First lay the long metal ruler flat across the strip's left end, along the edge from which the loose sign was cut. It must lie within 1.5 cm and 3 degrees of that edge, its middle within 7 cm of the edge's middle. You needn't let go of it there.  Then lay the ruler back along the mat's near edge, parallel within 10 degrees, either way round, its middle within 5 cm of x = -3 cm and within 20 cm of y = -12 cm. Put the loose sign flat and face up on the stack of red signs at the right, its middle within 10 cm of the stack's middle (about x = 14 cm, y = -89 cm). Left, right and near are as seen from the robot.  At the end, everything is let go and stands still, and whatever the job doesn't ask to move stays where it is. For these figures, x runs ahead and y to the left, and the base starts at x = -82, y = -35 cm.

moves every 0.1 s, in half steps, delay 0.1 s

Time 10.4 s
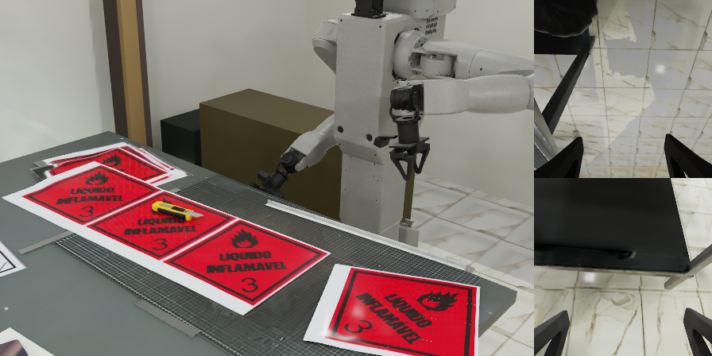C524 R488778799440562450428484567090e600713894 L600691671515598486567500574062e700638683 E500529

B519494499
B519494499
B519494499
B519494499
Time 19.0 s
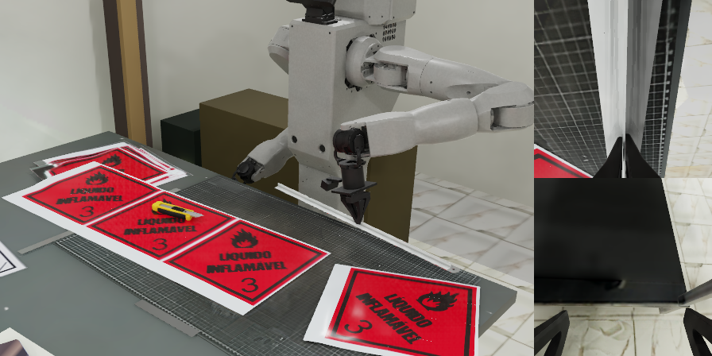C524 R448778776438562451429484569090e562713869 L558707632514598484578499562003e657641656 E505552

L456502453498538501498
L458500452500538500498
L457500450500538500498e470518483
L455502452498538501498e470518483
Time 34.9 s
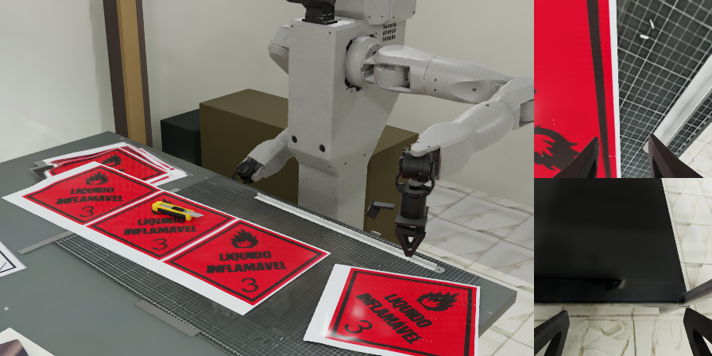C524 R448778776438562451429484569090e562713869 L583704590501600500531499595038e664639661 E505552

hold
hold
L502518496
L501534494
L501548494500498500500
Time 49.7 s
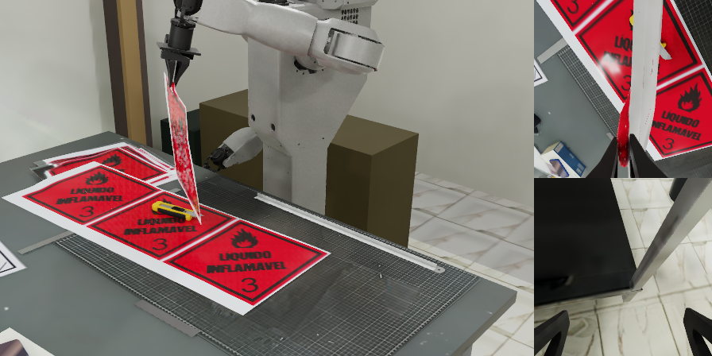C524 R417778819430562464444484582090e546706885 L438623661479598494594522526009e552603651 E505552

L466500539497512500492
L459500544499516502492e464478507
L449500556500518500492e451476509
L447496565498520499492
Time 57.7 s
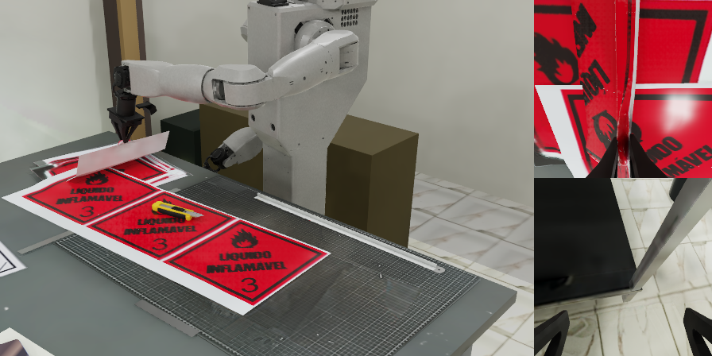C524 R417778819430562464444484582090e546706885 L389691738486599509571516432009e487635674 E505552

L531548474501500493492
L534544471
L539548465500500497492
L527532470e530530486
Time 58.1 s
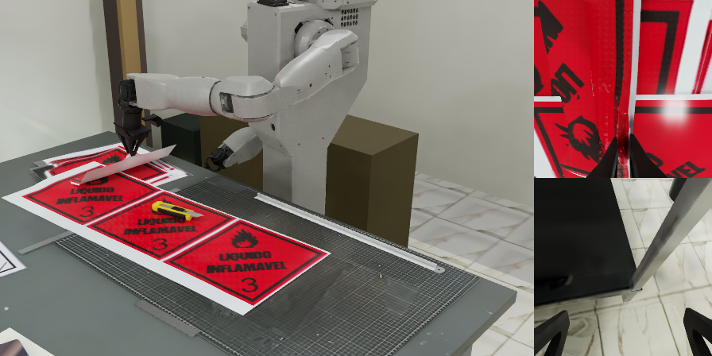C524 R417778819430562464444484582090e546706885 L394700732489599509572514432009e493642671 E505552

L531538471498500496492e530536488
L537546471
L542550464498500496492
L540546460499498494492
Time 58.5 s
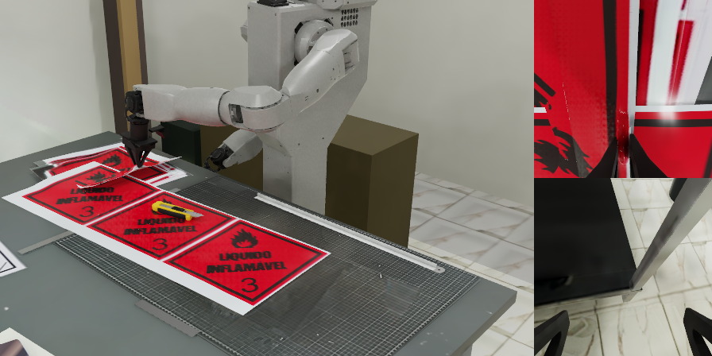C524 R417778819430562464444484582090e546706885 L400708727490599508572513431009e499647668 E505552

L534540468e534530489
L518520481500500497522e522524495
L509510495500500497522
L502500501500502500518
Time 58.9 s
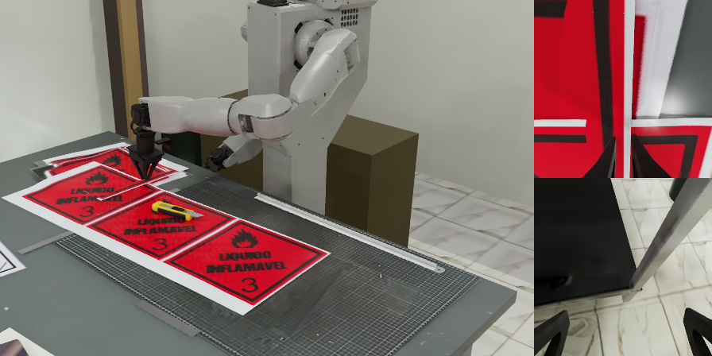C524 R417778819430562464444484582090e546706885 L406715720493600506573510432020e505652666 E505552

L499498504
L500498503
hold
hold
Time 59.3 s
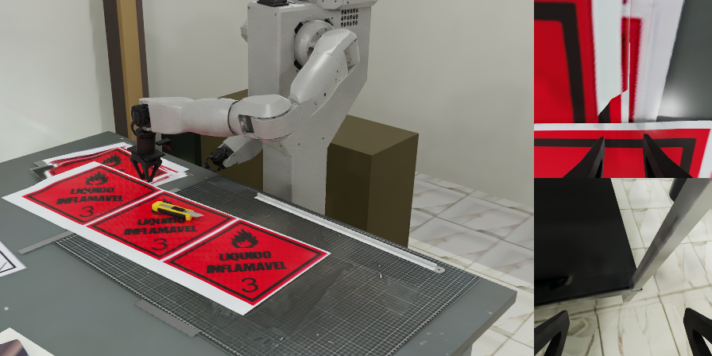C524 R417778819430562464444484582090e546706885 L406715720493600506573510432029e505652666 E505552

L503484500
L506470499
L511444496500500500511
L516422490500498500511
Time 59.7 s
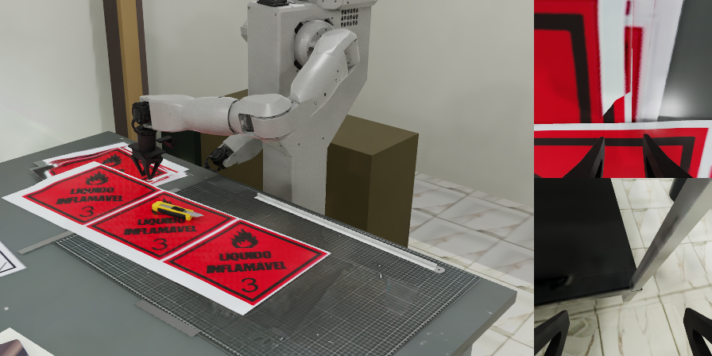C524 R417778819430562464444484582090e546706885 L407712722493600507572510431032e506650665 E505552

L517412485499498502513
L515412484499498502509
L514436489499498502508
L510454490
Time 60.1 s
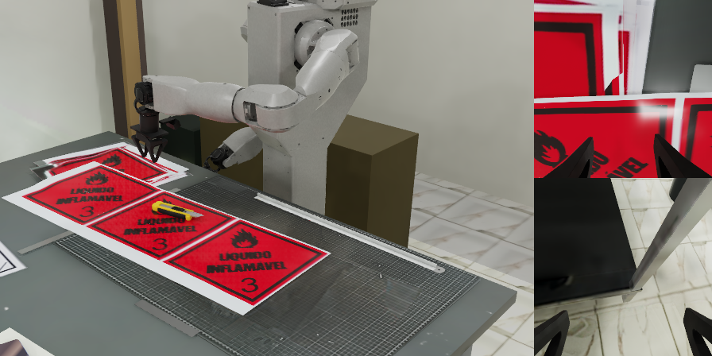C524 R417778819430562464444484582090e546706885 L410696720493599507572511431047e508644662 E505552

L508480494e503468493
L504496495e501476496
L501496496
L500492497
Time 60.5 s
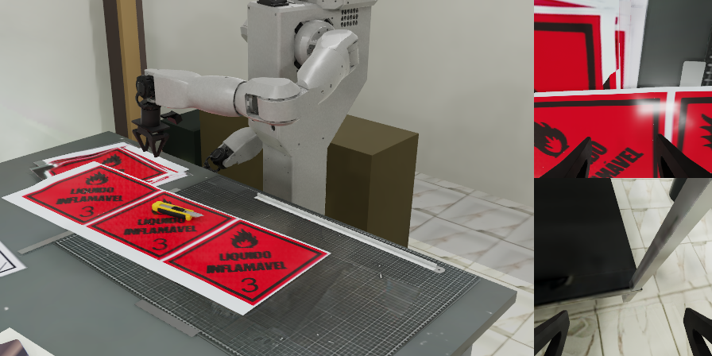C524 R417778819430562464444484582090e546706885 L411693720492599507572510431049e509640661 E505552

L500498497
hold
L501498496
hold
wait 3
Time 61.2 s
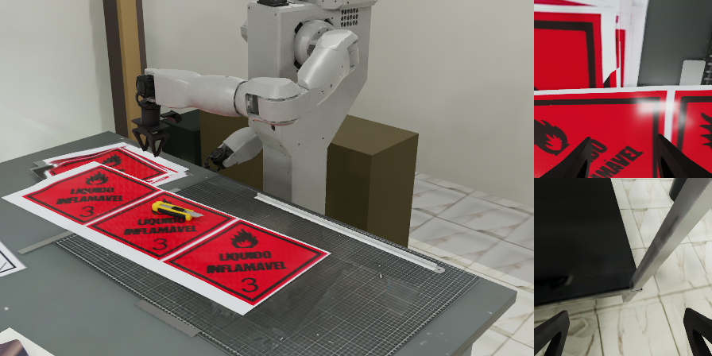C524 R417778819430562464444484582090e546706885 L411693719492599507572510432049e509640661 E505552

hold
hold
hold
hold
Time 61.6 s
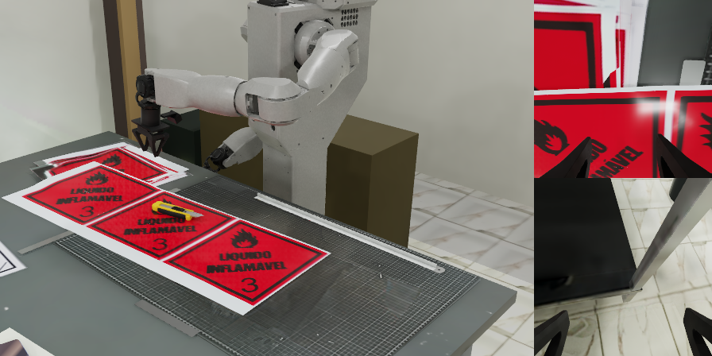C524 R417778819430562464444484582090e546706885 L411693719492599507572510432049e509640661 E505552

hold
hold
hold
hold
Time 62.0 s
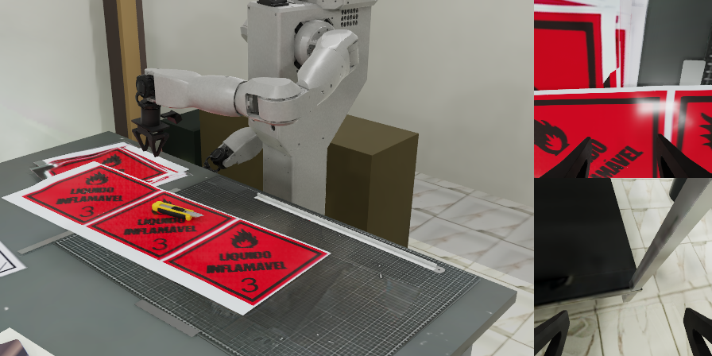C524 R417778819430562464444484582090e546706885 L411693719492599507572510432049e509640661 E505552

hold
hold
hold
hold
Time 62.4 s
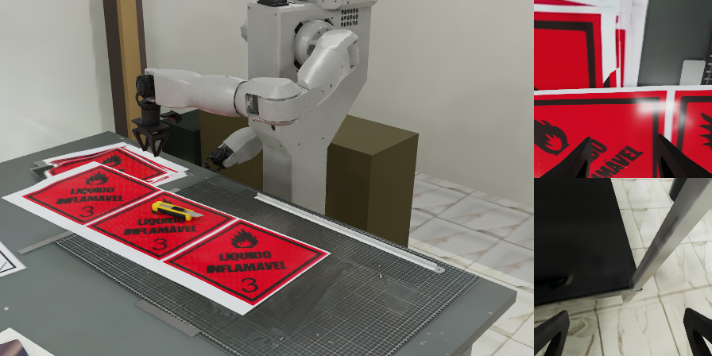C524 R417778819430562464444484582090e546706885 L411692719492599507572510432049e509640661 E505552

done
